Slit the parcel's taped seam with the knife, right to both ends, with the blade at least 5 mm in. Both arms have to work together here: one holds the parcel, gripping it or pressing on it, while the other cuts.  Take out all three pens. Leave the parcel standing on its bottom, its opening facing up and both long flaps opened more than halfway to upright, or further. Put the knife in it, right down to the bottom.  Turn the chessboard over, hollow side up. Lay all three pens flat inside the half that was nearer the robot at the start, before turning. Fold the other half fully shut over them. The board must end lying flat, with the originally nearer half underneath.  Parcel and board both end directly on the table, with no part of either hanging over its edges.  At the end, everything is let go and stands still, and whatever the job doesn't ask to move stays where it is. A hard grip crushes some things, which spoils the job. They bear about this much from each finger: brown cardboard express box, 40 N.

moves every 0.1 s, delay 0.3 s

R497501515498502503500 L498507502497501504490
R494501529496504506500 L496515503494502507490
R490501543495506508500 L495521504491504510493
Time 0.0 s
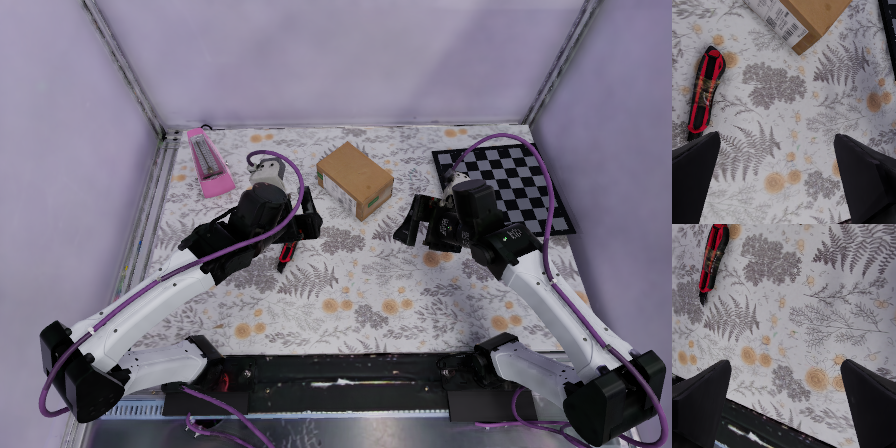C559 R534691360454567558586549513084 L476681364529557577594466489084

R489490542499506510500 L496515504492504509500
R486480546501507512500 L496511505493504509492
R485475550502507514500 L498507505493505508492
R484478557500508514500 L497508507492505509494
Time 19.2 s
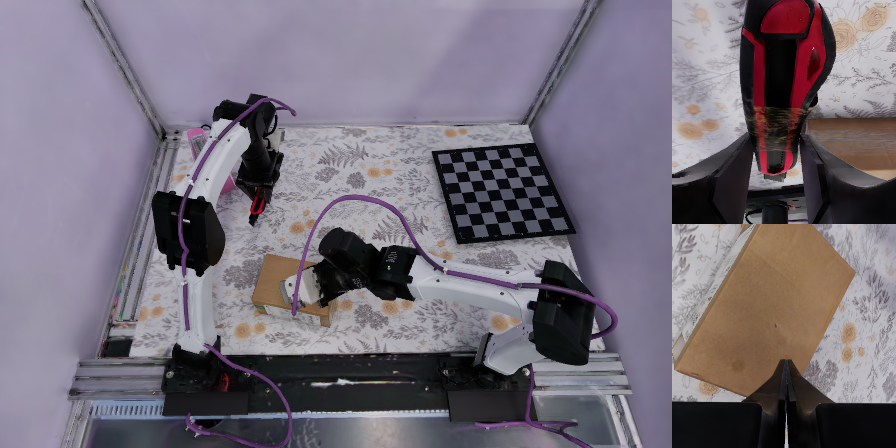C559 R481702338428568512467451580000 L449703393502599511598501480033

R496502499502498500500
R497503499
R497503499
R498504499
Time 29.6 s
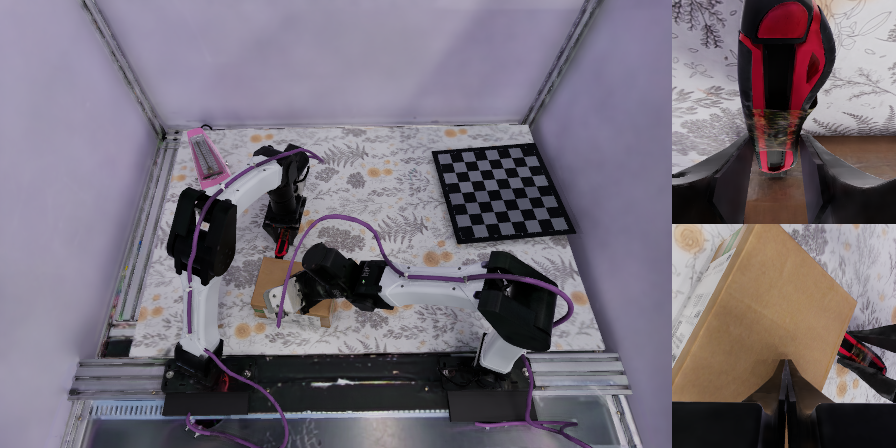C559 R469713340423562516469443577000 L461727376498600496599502486033

R509513497498500494500 L497501501
R509513497498500494500 L496501501
R509513498498501494500 L496501501
R509513497498500494500 L496501501
R509513497498500494500 L497501501
R509513497497500494500 L497501501
R509513497497500494500 L498501502
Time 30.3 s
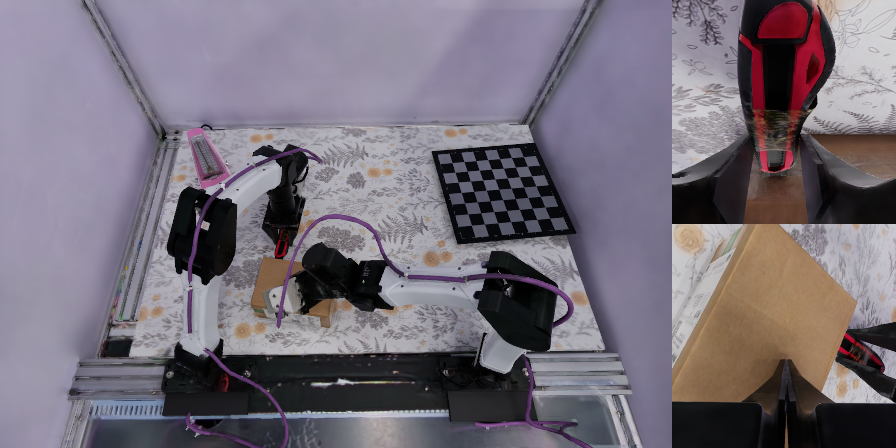C559 R469713340423562516469443577000 L461727376498600495599501487033

R509513497498500494500 L498501501
R509513498498501494500 L499500502
R509513497498500494500 L499500502
R509513497498500494500 L499500502
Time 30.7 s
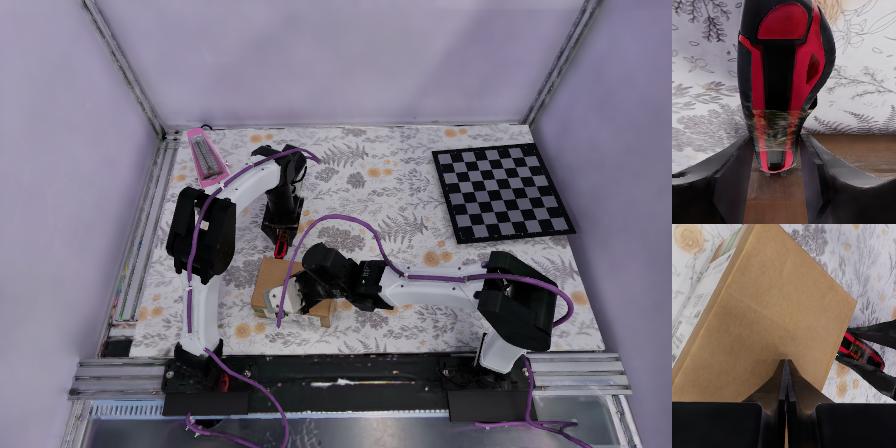C559 R469713340423562516469443577000 L461728376498600494599501490033

R509513497497500494500 L499500502
R509513497498500494500 L499500502
R509513497498500494500 L499500502
R509513497498500494500 L499500502
R509513498498500494500 L506498504504506500490
R509513498498500494500 L513497505507511499490
R509513497498500494500 L521496503507515498490
R509513497498500494500 L528495501507517498490
R509513497498500494500 L534496500506517498490
R509513497498500494500 L537497500505517498490
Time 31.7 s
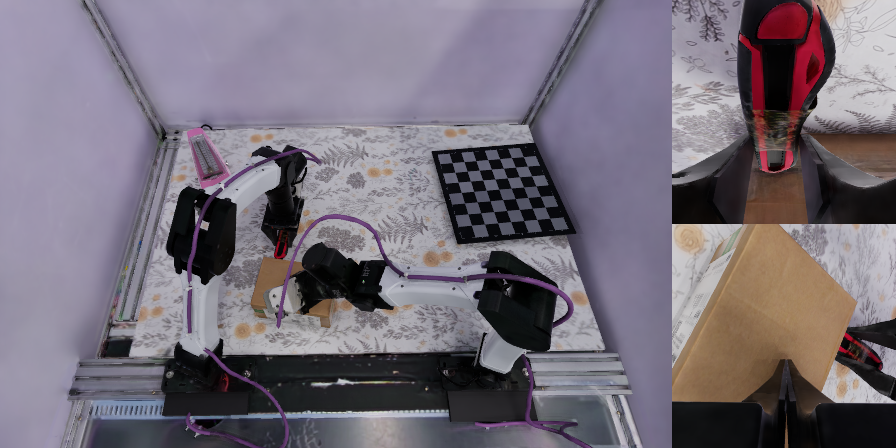C559 R469713340423562516470443577000 L461728375498600494599501487033

R509513497498501494500 L538496501504515498490
R509513498498501494500 L540496502503513497490
R509513498498501494500 L543498503502511497490
R509513498497500494500 L544499502502510497490
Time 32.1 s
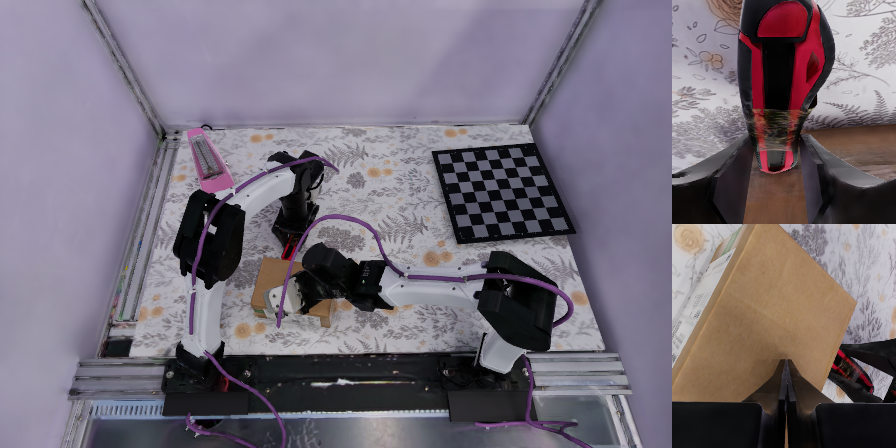C559 R469713340423562516470443577000 L468727373496600497596503470033

R509513497497500494500 L543500502502509497490
R509513497497500494500 L542501501502508497490
R509513497498500494500 L540501503502506496490
R509513497498500494500 L539501505502504496490
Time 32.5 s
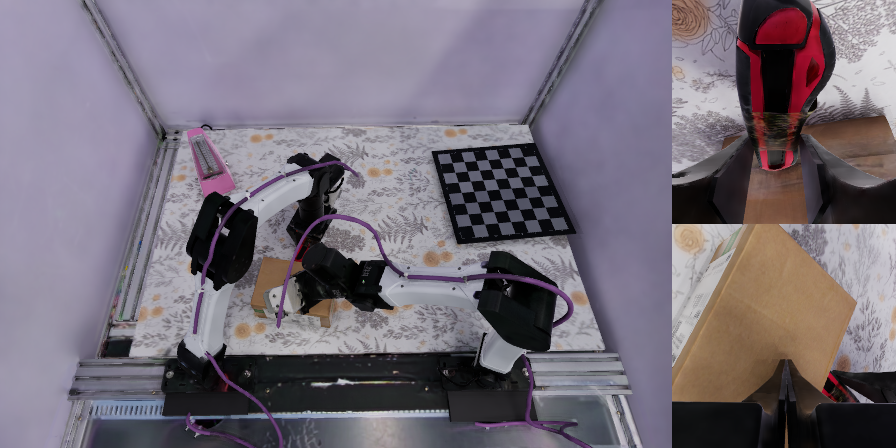C559 R469713340423562516470443577000 L478726371496600498591503458033

R509513497498500494500 L536502506502500496490
R509513497498500494500 L534502506502496496490
R509513497498500494500 L532503506502494496490
R509513498498501494500 L533503506502493495490
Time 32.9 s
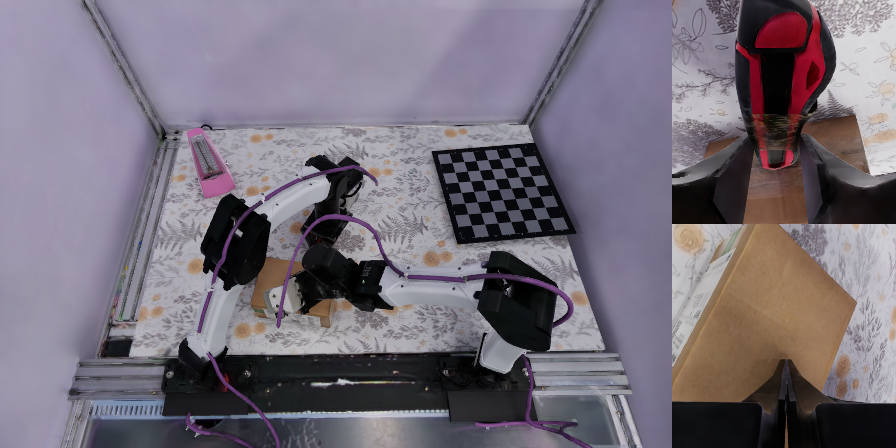C559 R469713340423562516470443577000 L485726370495600498588503452033

R509513498498500494500 L527504507503491495490
R509513497497500494500 L521504506503489495490
R509513497497500494500 L515504506503488495490
R509513497498500494500 L513504504503487495490
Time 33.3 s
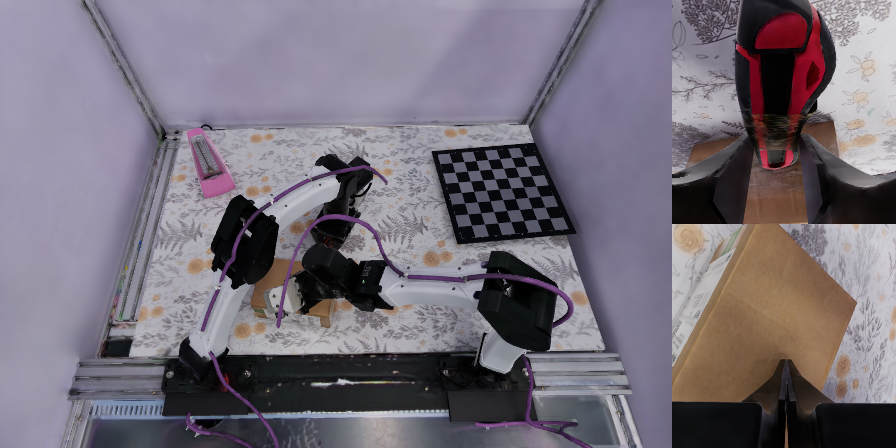C559 R469713340423562516470443577000 L490726370495600498589503455033

R509513497498500494500 L513504504502489494490
R509513497498500494500 L513502506503493494490
R509513497498500494500 L519499507503492494490
R509513497498500494500 L524498505503490495490
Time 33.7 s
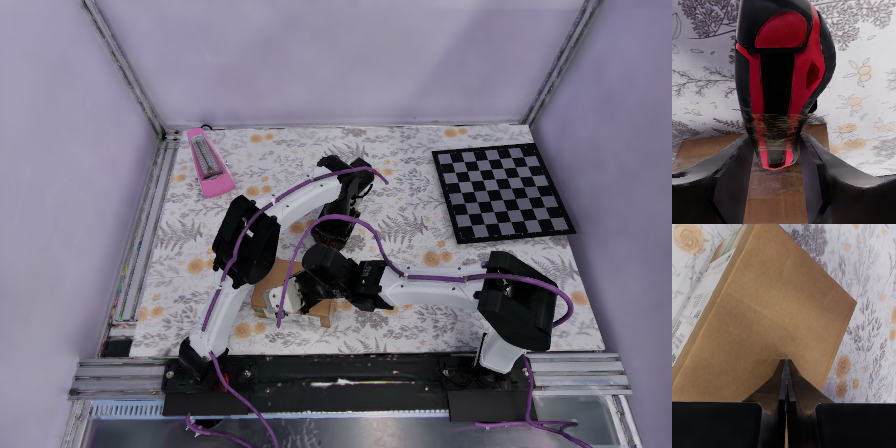C559 R469713340423562516470443577000 L490727369494600497592505462033

R509513497498500494500 L529497507503489494490
R509513497498500494500 L533497507503489494490
R509513497498500494500 L535497507503490493490
R509513497498500494500 L533496509504492492490
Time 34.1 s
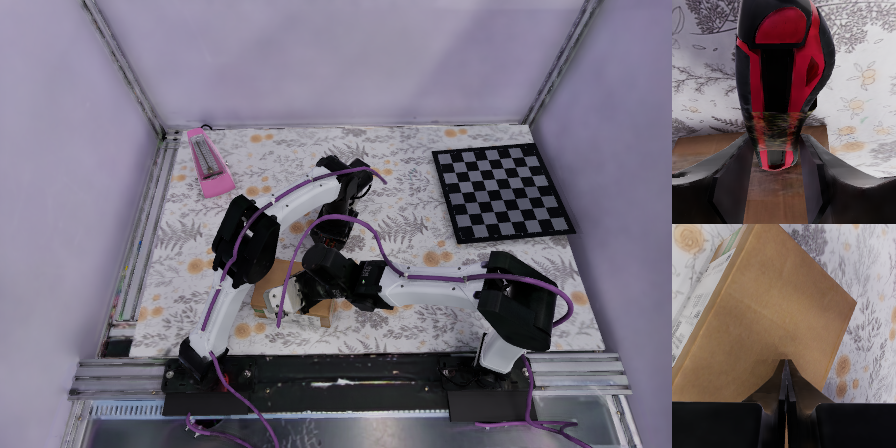C559 R469713340423562516470443577000 L489727369493600497594506466033

R509513498498500494500 L532495510504493491490
R509513497497500494500 L533495511504494490490
R509513497497500494500 L533494514504494489490
R509513497498500494500 L533493516505493488490
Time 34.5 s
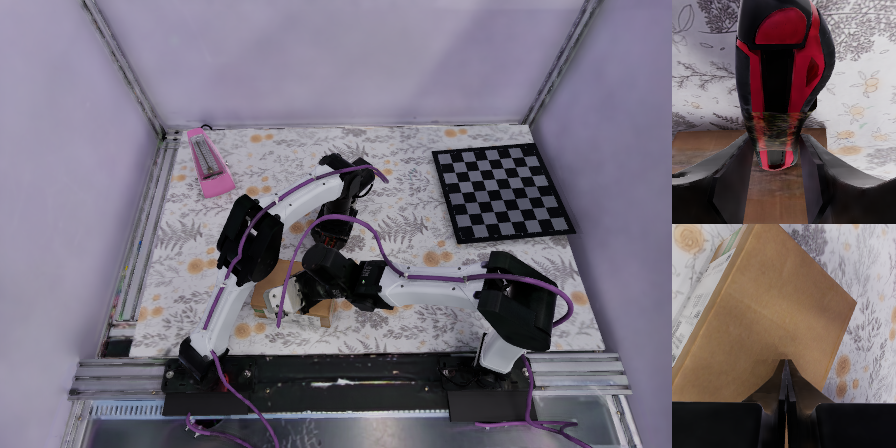C559 R469713340423562516470443577000 L489727370489599496595509471033

R509513497498500494500 L533492518506493487490
R509513497498500494500 L532493517506493487490
R509513497498500494500 L532494515506493487490
R509513497497500494500 L532495514505493488490
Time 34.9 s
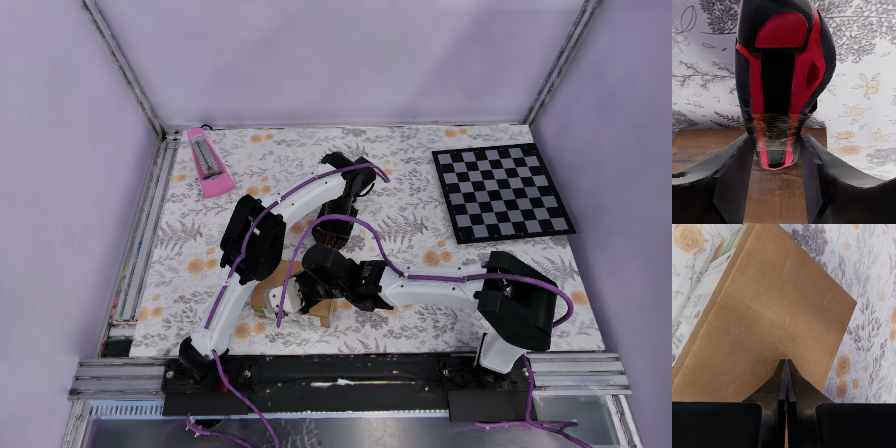C559 R469713340423562516470443577000 L489727371488599495595510471033

R509513497497500494500 L532495514505494488490
R509513497497500494500 L532495514505494488490
R509513497497500494500 L532495513505494487490
R509513497497500494500 L531496513506494487490
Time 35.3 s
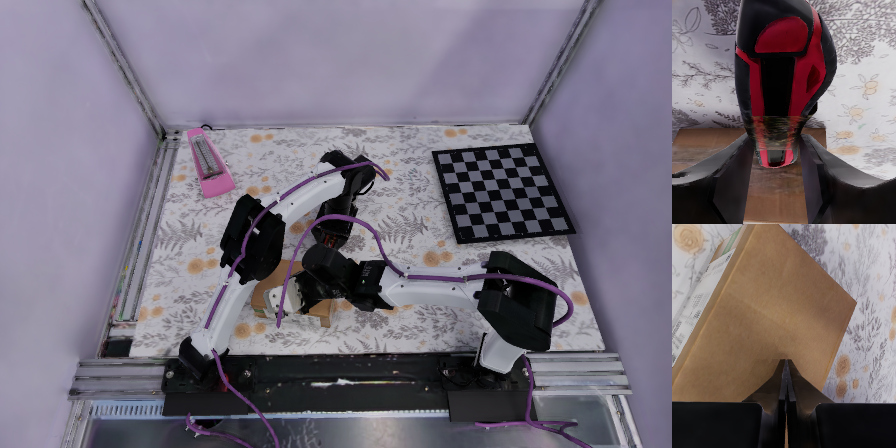C559 R469713340423562516470443576000 L489726371488599495595510472033

R509513497497500494500 L530497512506494487490
R508513496497500495500 L525498511505496490490
R508513496497500495500 L510500507504500496490
R508513496497500494500 L499502503502502501490
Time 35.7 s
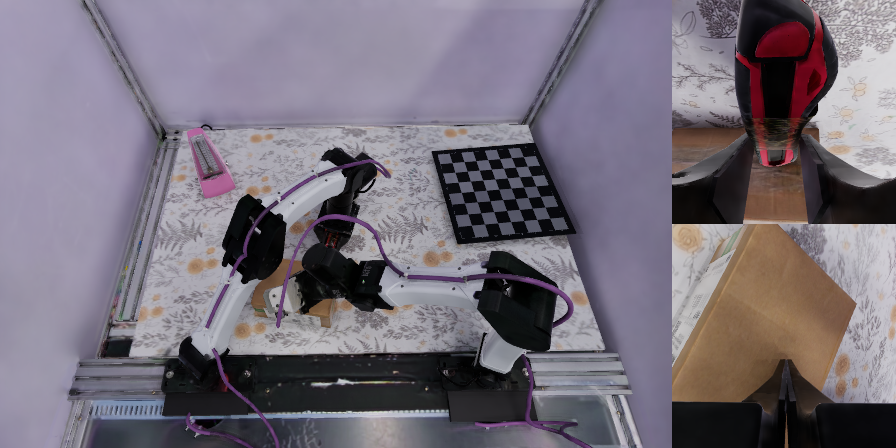C559 R469713341423562516470443576000 L493725373493600496597506476033

R509514496497500494500 L492504501501503504490
R509514496497500494500 L489504499500503505490
R508513496497500495500 L489503499500503505490
R509513496497500494500 L490503498499503505490
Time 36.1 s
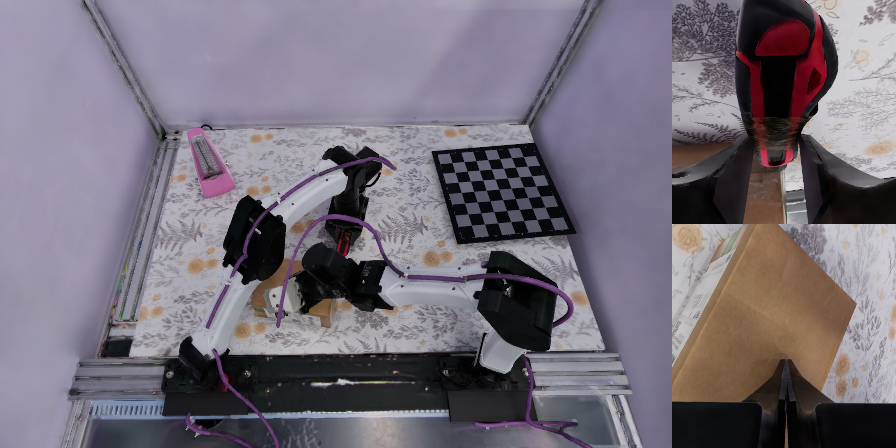C559 R469713341423562516470443576000 L500724375503600500598497480033

R509513496497500494500 L491503498499502504490
R509514496497500494500 L492503498499501503490
R509513496497500494500 L494503498
R509513496497500495500 L496502498
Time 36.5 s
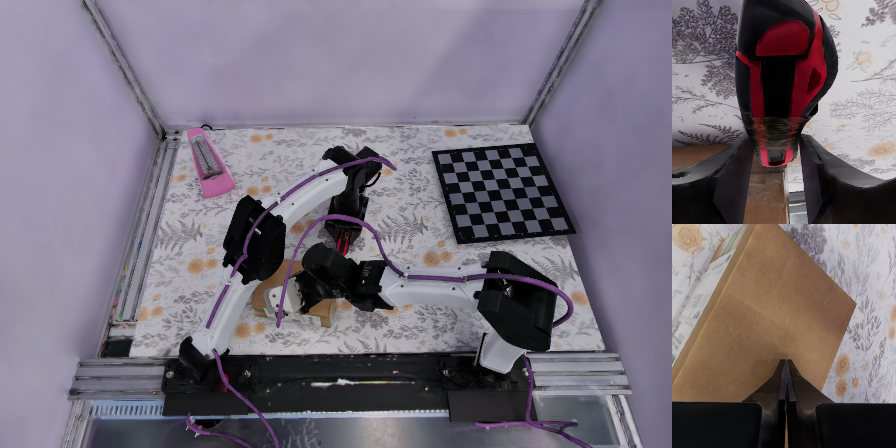C559 R469713341423562516470443576000 L499724375502600501598498479033

R508513496497500495500
R509513496497500494500
R509514496497500494500
R509514496497500494500 L496497498495506502490
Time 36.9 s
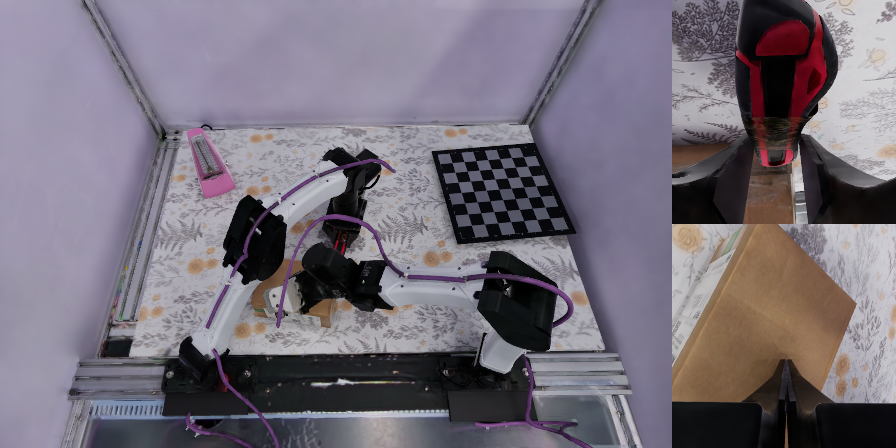C559 R469713341423562516470443576000 L498725375500600500597500477033

R509513496497500495500 L492496496491512503490
R509513496497500495500 L493496497491513503490
R509513496497500494500 L494501495492512502490
R509514496497500494500 L493504490493511502490
R509514496497500494500 L495503490494509501490
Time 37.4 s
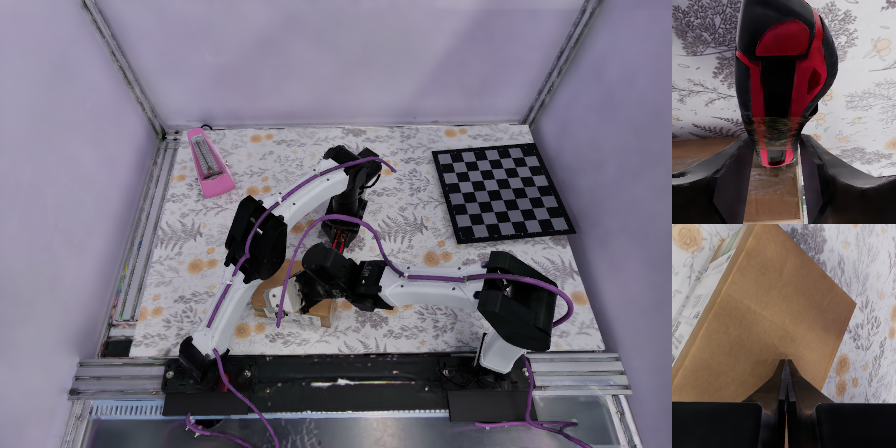C559 R469713341423562516470443576000 L497724375498600498596502472033

R509513496497500494500 L497504491495506500490
R509513496497500494500 L498506492496503500490
R509513496497500494500 L499507492496501500490
R509513496497500494500 L502506494497500499490
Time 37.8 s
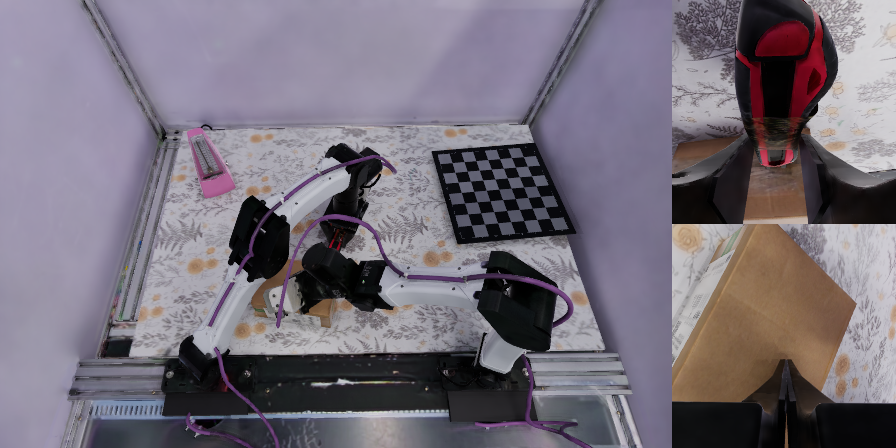C559 R469713341423562516470443576000 L495724374495600495593502462033

R509513496497500495500 L504503497
R509513496497500495500 L505502499
R509513496497500494500 L505502499
R509514496497500494500 L505501499
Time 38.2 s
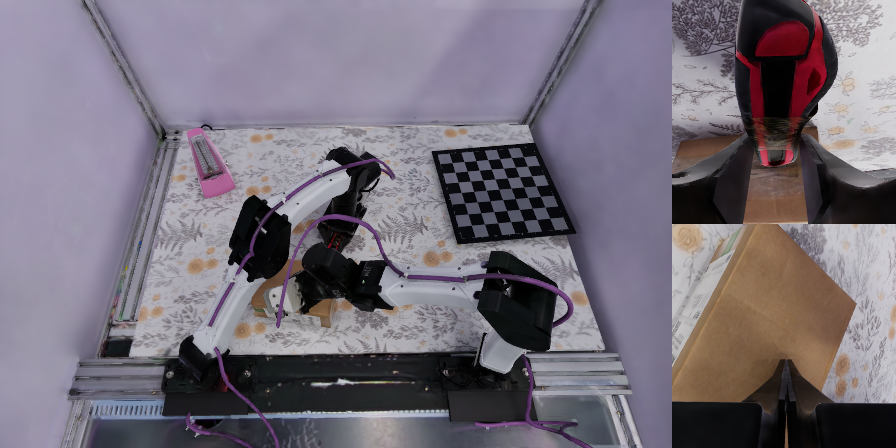C559 R469713341423562516470443576000 L494726372493599492592504461033

R509514496497500494500 L505501500
R509513496497500494500 L505501500
R509513496497500494500 L505501499
R509513496497500494500 L504501500
R509513496497500495500 L503501500
R509513496497500495500
R509513496497500494500
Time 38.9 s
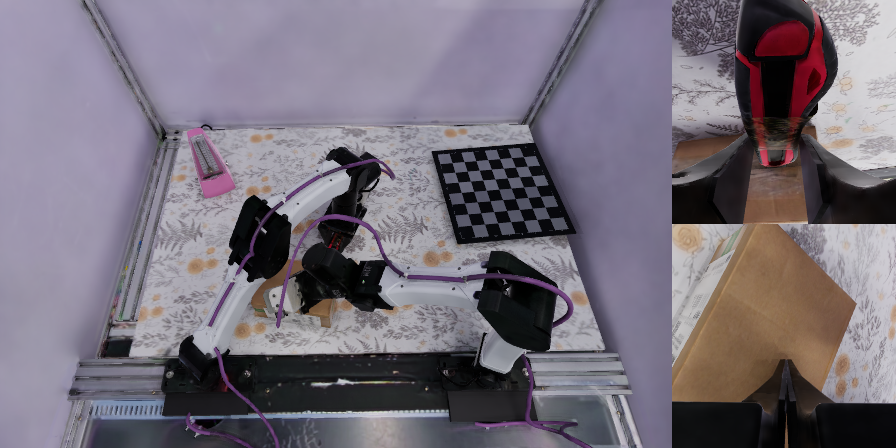C559 R469713341423562516470443576000 L494726372494599491592502461033

R509514496497500494500
R509514496497500494500
R509513496497500494500
R509513496497500494500
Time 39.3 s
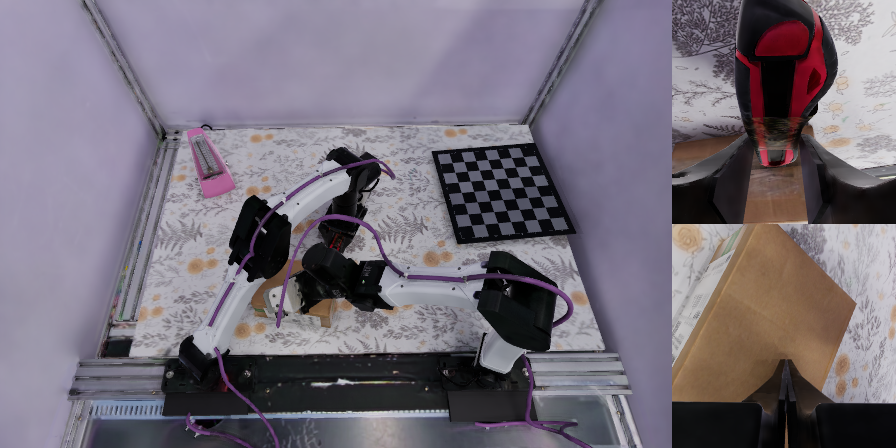C559 R469713341423562516470443576000 L495726372495599491592501461033

R509513496497500494500 L500501499500497500490
R509513496497500495500 L499501499501495500490
R509513496497500494500 L497501497500493500490
R509513496497500494500 L496498497501493500490
R509513496497500494500 L498494499502495499490
R509513496497500495500 L500491500502496498490
R509513496497500495500 L501491500502497499490
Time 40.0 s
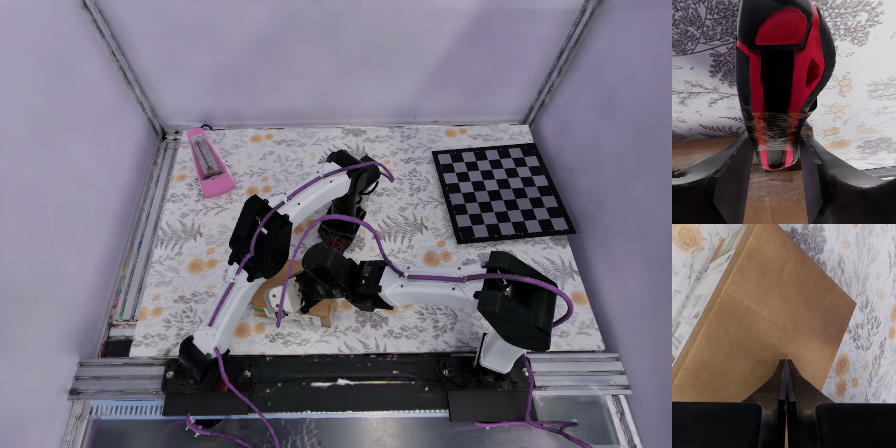C559 R469713341423562516470443576000 L494729371494599489593502463033

R509513496497500494500 L501491500502497499490
R509514496497500494500 L501491500502497499490
R509514496497500494500 L501491500502497499490
R509513496497500495500 L501491500502497499490
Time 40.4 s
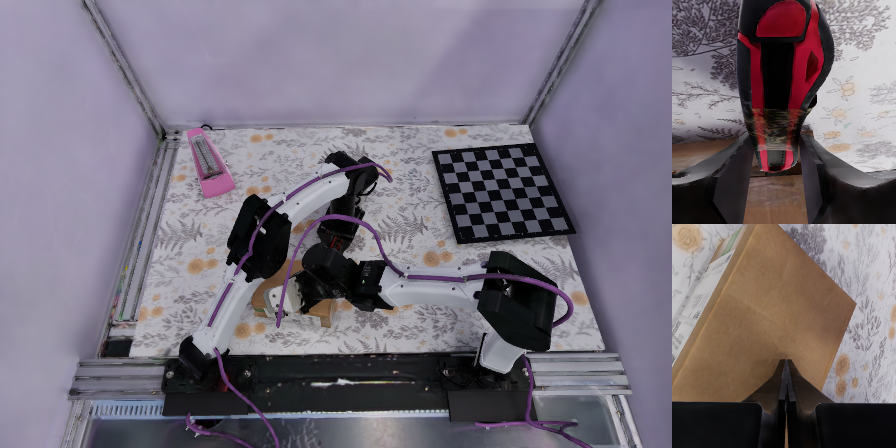C559 R469713341423562516470443576000 L494729371494599489594502465033

R509513496497500494500 L501491500
R509513496497500494500 L500492500
R509514496497500494500 L499494499
R509513496497500495500 L499494499
R509513496497500495500 L499495499
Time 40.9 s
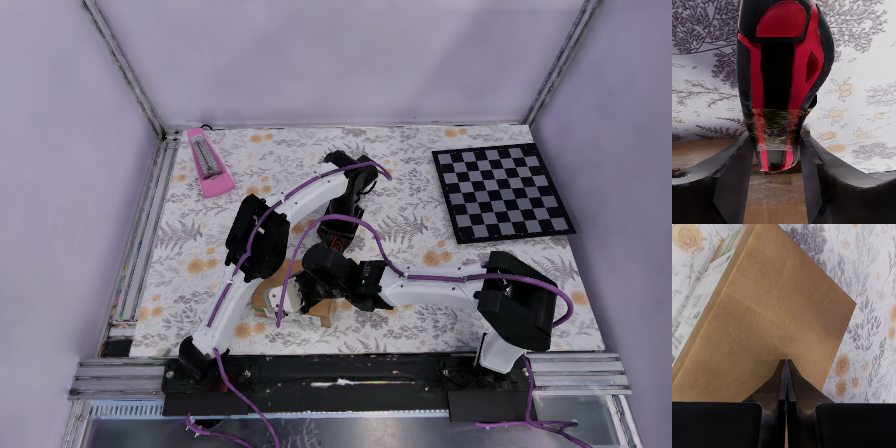C559 R469713341423562516470443576000 L494728371495599491595501468033

R509513496497500494500 L499495499
R509514496497500494500 L499495499
R509514496497500494500 L499496499
R509513496497500494500 L499497499
R509513496497500494500 L499498498
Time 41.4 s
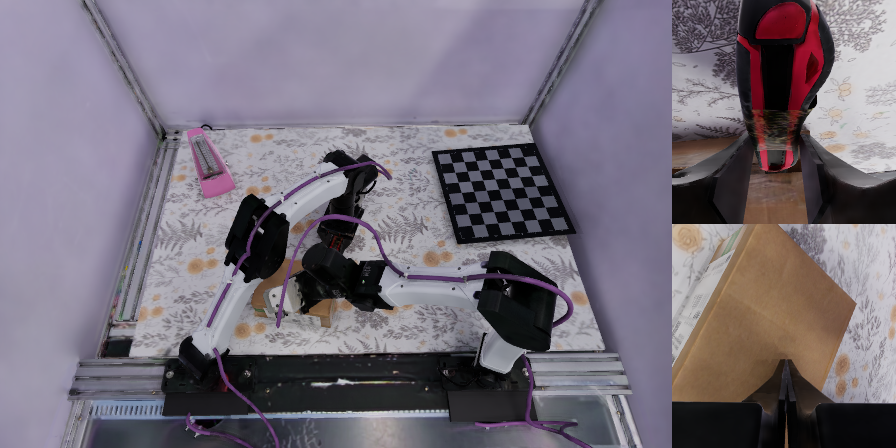C559 R469713341423562516470443576000 L494728371495600491595501468033

R509513496497500494500 L499499498
R509513496497500494500 L499499498
R509513496497500495500
R509513496497500495500
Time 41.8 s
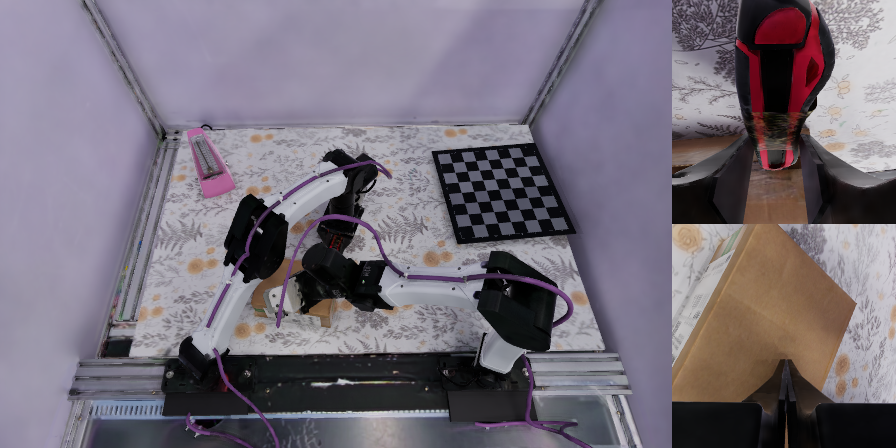C559 R469713341423562516470443576000 L494727371496600492595501468033

R509513496497500494500
R509514496497500494500
R509514496497500494500
R509513496497500494500
R509513496497500494500
R509513496497500494500
R509513496497500495500 L504500501502496499490
R509513496497500494500 L510499504505491498490
R509513496497500494500 L512498503506488498490
R509513496497500494500 L514497502506486497490
R509513496497500495500 L511497509505489496490
R509513496497500494500 L509498516504493496490
R509513496497500494500 L494501519504495496490
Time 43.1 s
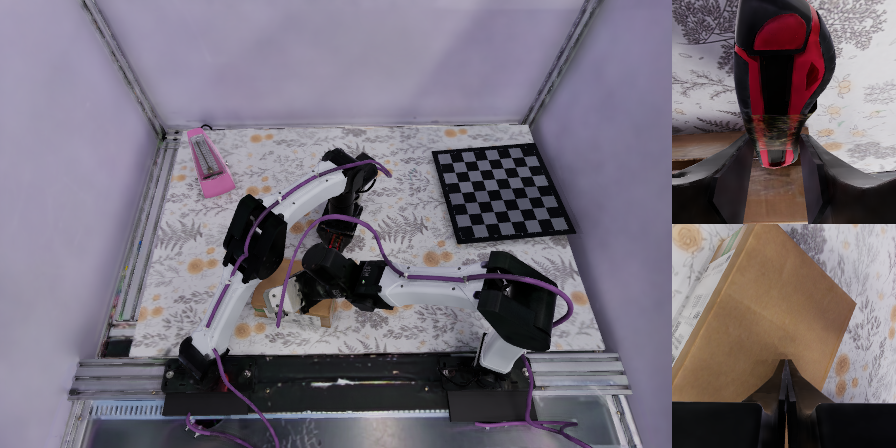C559 R469713341423562516470443576000 L494726371495600493596503473033

R509513496497500494500 L480503522504496496490
R509513496497500494500 L475508520503497497490
R509513496497500494500 L467508520502497498490
R509513496497500494500 L464508518501499500490
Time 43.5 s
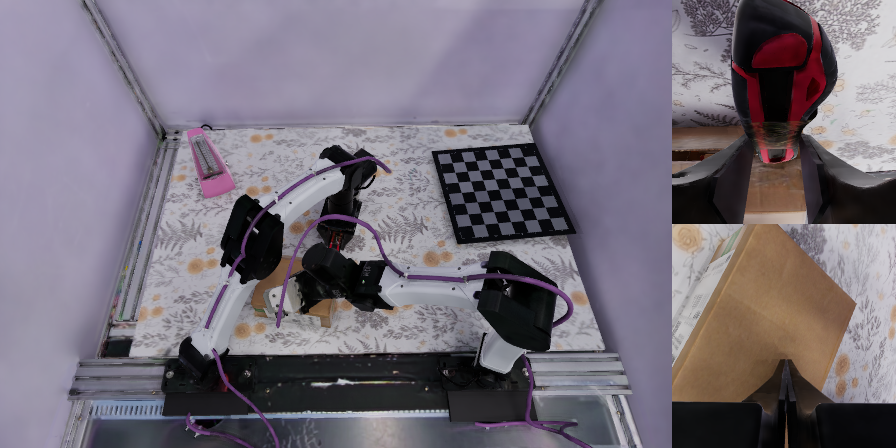C559 R469713341423562516470443576000 L493723372497600495598502479033

R509513496497500494500 L471511514
R509513497497500494500 L473506515500501501490
R509513497497500494500 L475501517500501502490
R509513497497500494500 L479492517
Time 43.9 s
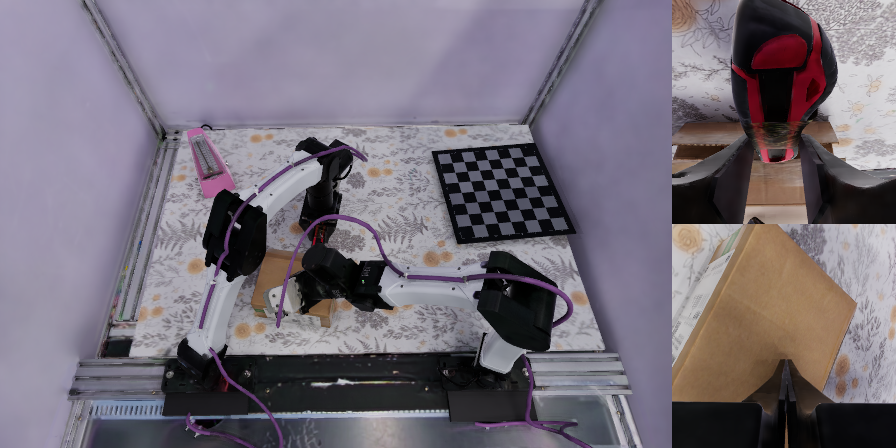C559 R469713341423562516470443576000 L482722376499600494599501486033

R509513497497500494500 L483483516502501501490
R509513497497500494500 L489479508
R509513497497500494500 L493479501
R509513497497500494500 L496479495
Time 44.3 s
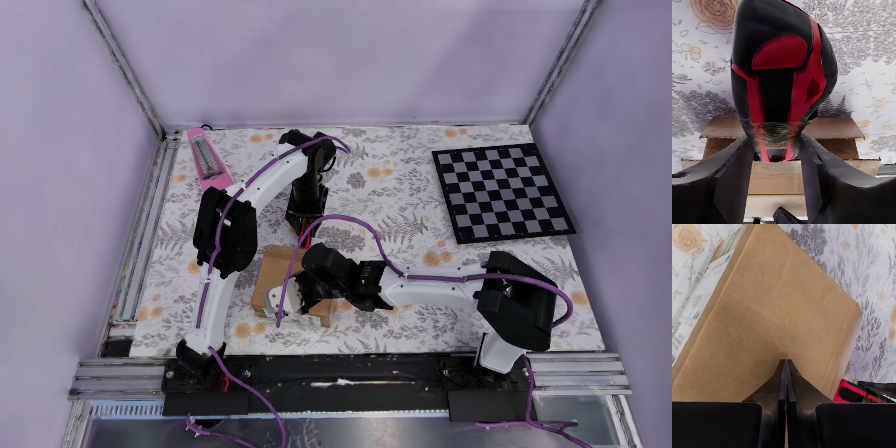C559 R469713341423562516470443576000 L475718379499600492599501488033

R509512497497500494500 L496479490
R509513497497500494500 L498487494
R509513497497500494500 L501496500
R509513497497500494500 L507515515507501499490
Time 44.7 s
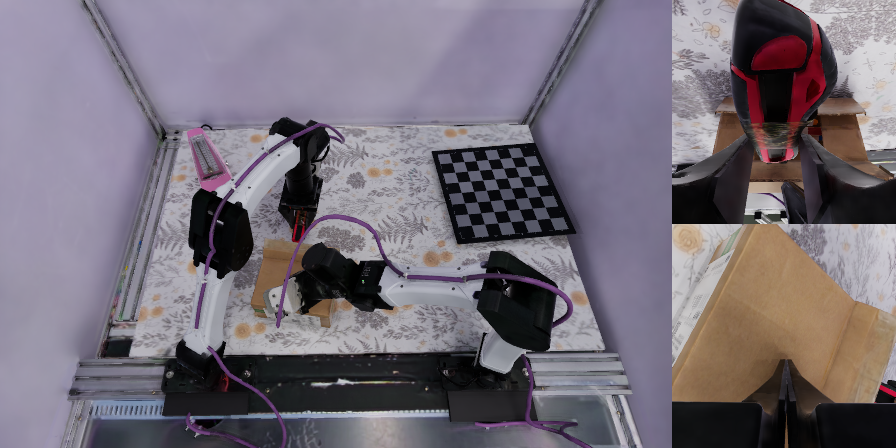C559 R469713341423562516470443576000 L472709377498600492599501489033

R509513497497500494500 L511530526511501497490
R509513497497500494500 L515541537516501496490
R509513497497500494500 L515536536515501496490
R509513497497500494500 L511538523512501497490
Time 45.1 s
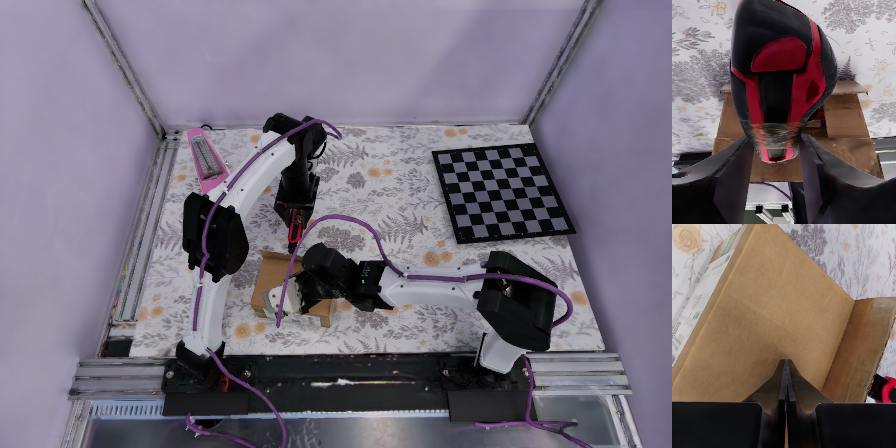C559 R469713341423562516470443576000 L472706376499600493599500489033

R509512497497500494500 L507539508509501498490
R509513497497500494500 L504538500507501499490
R509513497497500494500 L503532493506501500490
R509513497497500494500 L504526490508501499490
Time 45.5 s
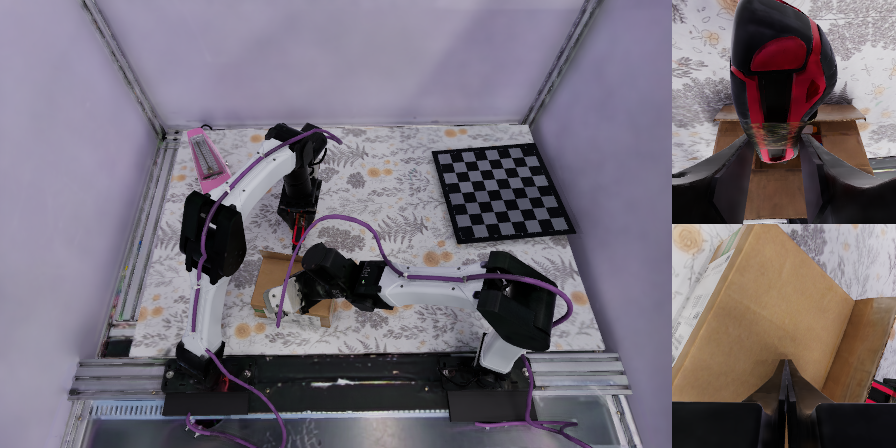C559 R469713341423562516470443576000 L472713377501600498599498488033

R509513497497500494500 L504521496508500499490
R509513497497500494500 L506518506509500499490
R509512497497500494500 L508518520511500499490
R509513497497500494500 L510521534516500498490
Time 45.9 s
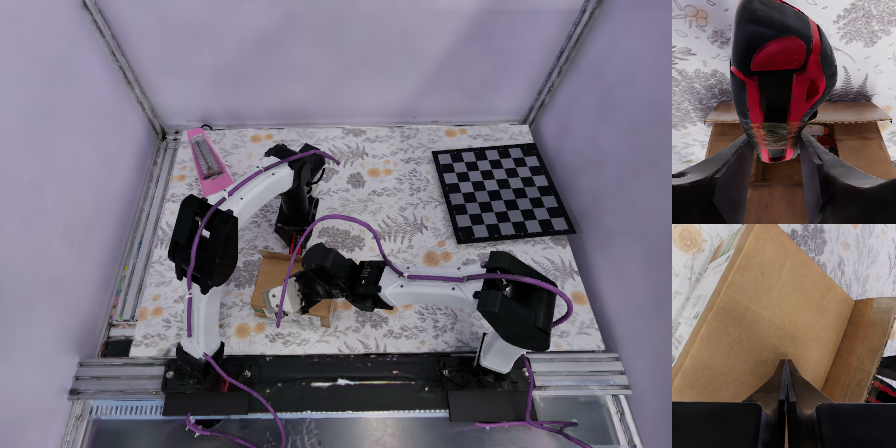C559 R469713341423562516470443576000 L470720368500600495599499487033

R509513497497500494500 L511521541519500497490
R509512497497500494500 L511517540518500497490
R509513497497500494500 L511515544521500497490
R509513497497500494500 L510514543522500497490
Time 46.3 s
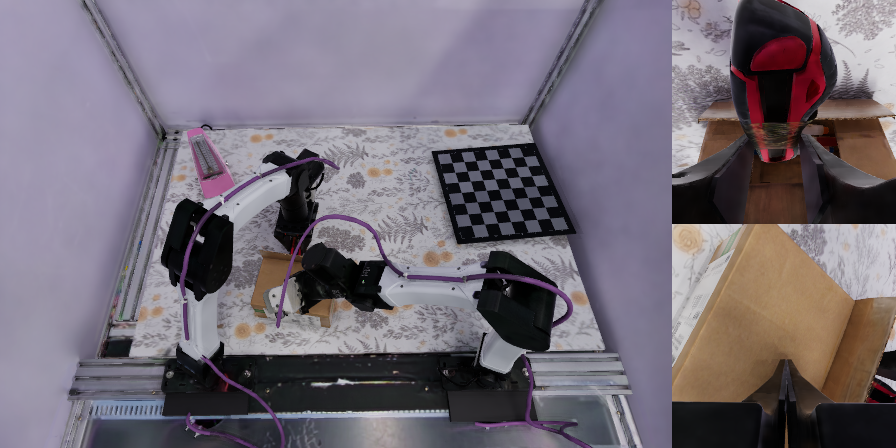C559 R469713341423562516470443576000 L471721369502600501599498487033

R509513497497500494500 L509514543523499497490
R509513497497500494500 L508516540524499496490
R509513497497500494500 L507517538524499496490
R509512497497500494500 L507517535522500497490
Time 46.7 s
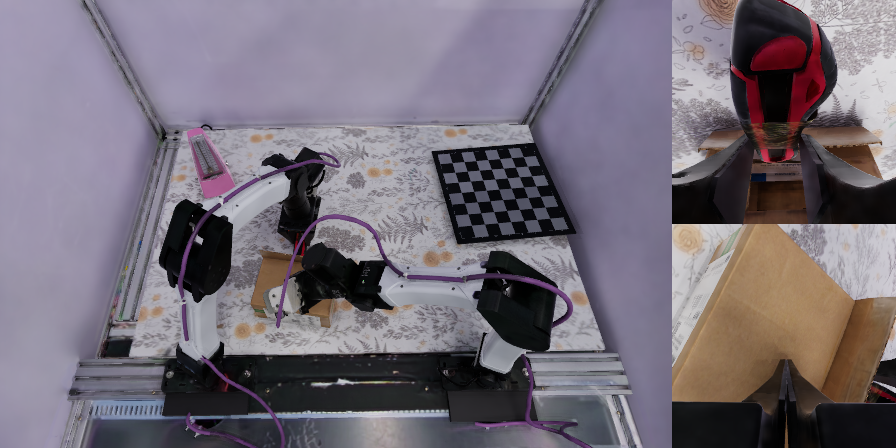C559 R469713341423562516470443576000 L473722374505599511599496487033

R509512497497500494500 L505518530516500499490
R509513497497500494500 L504519526511500500490
R509513497497500494500 L503519522508500501490
R509512497497500494500 L502521519507500502490
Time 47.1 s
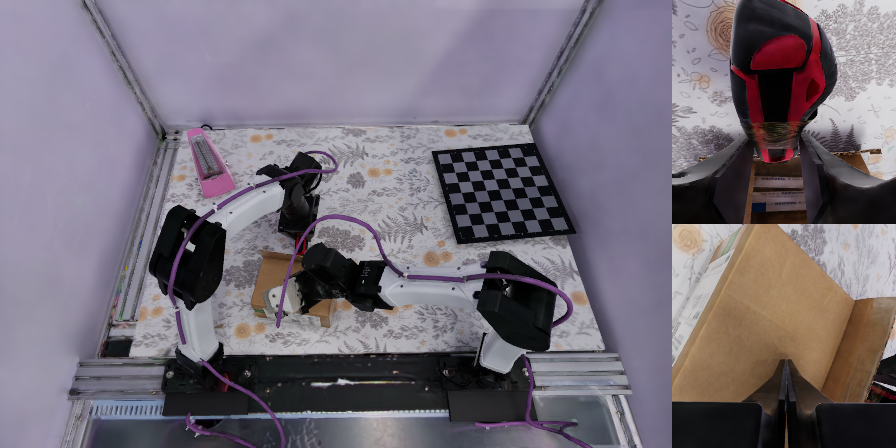C559 R469713341423562516470443576000 L473724378509597525599494487033

R509512497497500494500 L502522518506500502490
R509512497497500494500 L501521518506500502490
R509513497497500494500 L502520519506500502490
R509513497497500494500 L502520518506500502490
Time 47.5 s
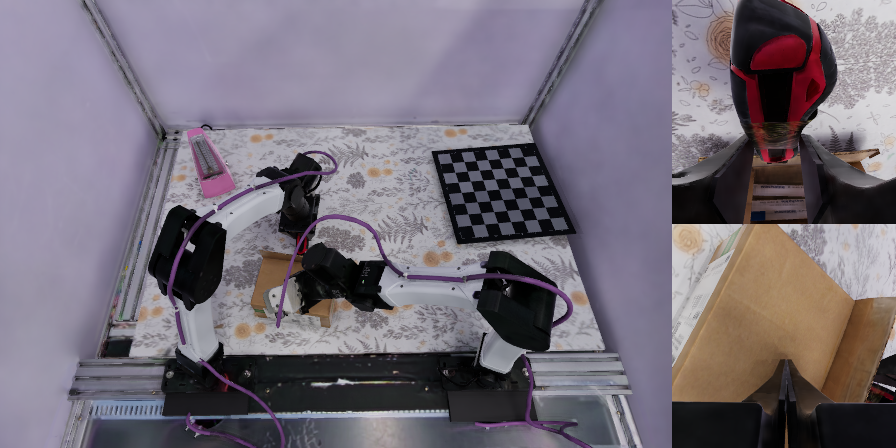C559 R469713341423562516470443576000 L473724379509596526599494487033

R509513497497500494500 L502520518506500502490
R509512497497500494500 L502520519506500502490
R509513497497500494500 L502519518506500502490
R509513497497500494500 L503516516505500501490
R509513497497500494500 L504508514506500500490
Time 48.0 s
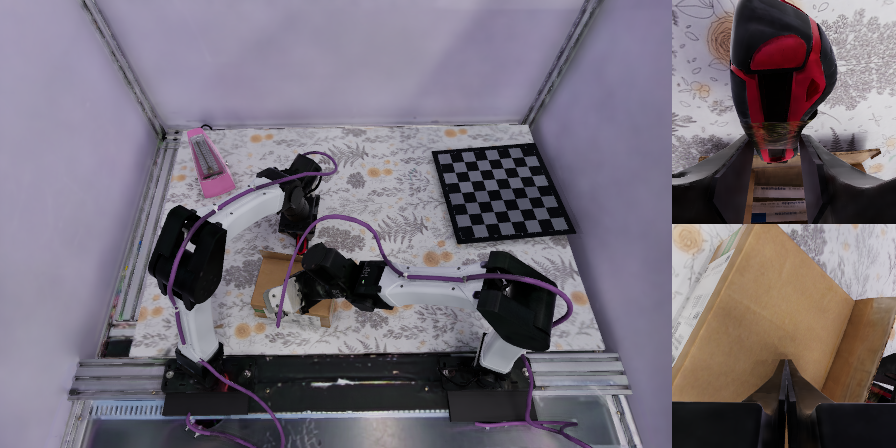C559 R469713341423562516470443576000 L473725379509596527599495487033

R509513497497500494500 L503503512505500499490
R509513497497500494500 L503501511505500499490
R509513497497500494500 L503500510504500499490
R509513497497500494500 L503498508504500499490
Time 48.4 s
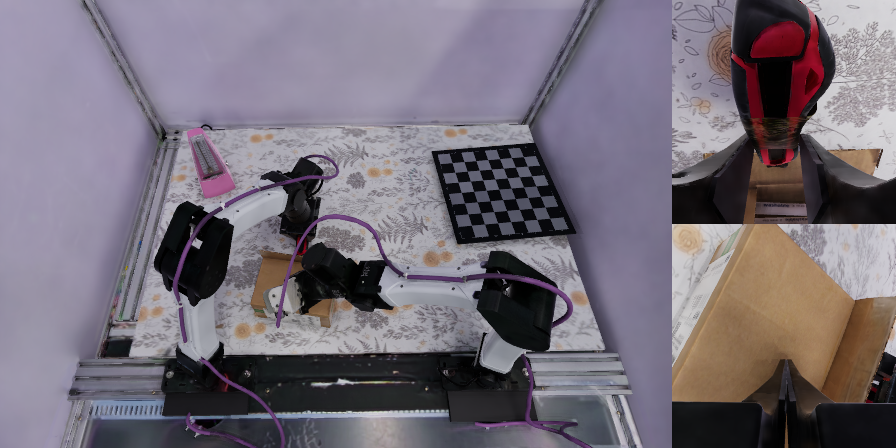C559 R469713341423562516470443576000 L473729380507596528599497487033

R509513497497500494500 L503498505
R509513497497500494500 L502497502
R509513497497500494500 L501498498
R509513497497500494500 L500499495
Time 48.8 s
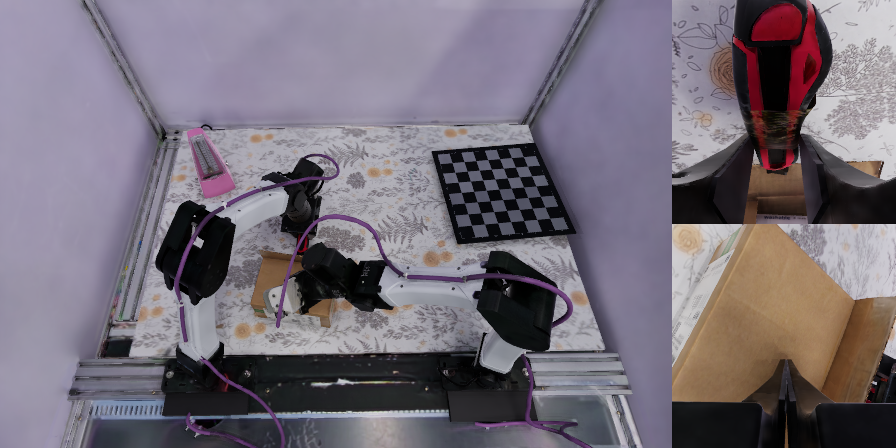C559 R469713341423562516470443576000 L473730384507594532599498487033

R509513497497500494500 L500499495
R509513497497500494500 L500499495
R509513497497500494500 L500499495
R509513497497500494500 L500499495
R509513497497500494500 L500499495
R509513497497500494500 L500499496
R509513497497500494500 L500499497
R509513497497500494500 L500498498
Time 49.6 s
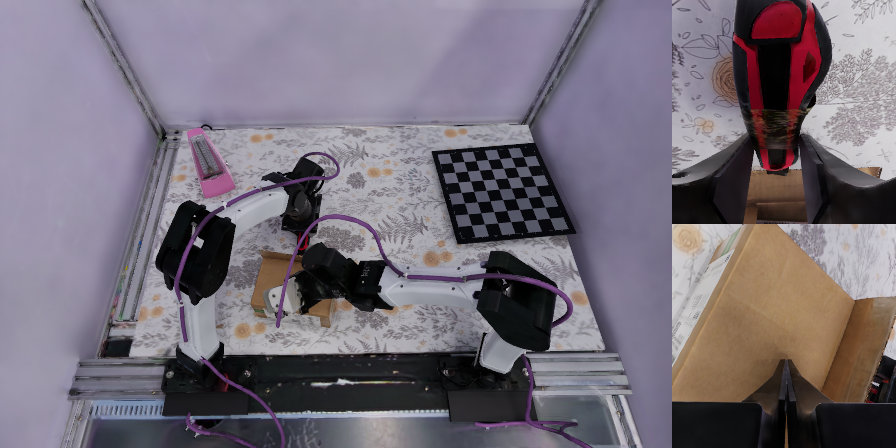C559 R469713341423562516470443576000 L473730384507594533599498487032

R509513497497500494500 L501498499
R509513497497500494500 L501498500
R509513497497500494500 L501498501
R509513497497500494500 L501498501
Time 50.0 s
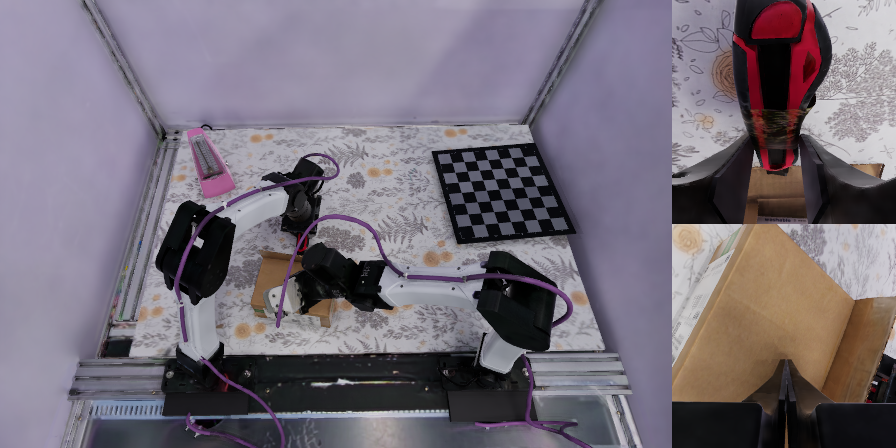C559 R469713341423562516470443576000 L473730383506595532599498487032

R509513497497500494500 L500498501
R509513497497500494500 L501498501
R509513497497500494500 L500498501
R509513497497500494500 L501498501
R509513497497500494500 L500498501
R509513497497500494500 L497496499495494501490
R509513497497500494500 L493494498491487501490
R509513497497500494500 L492491497486482502490
R509513497497500494500 L490493498484478502490
R509513496497500494500 L489499492480477503490
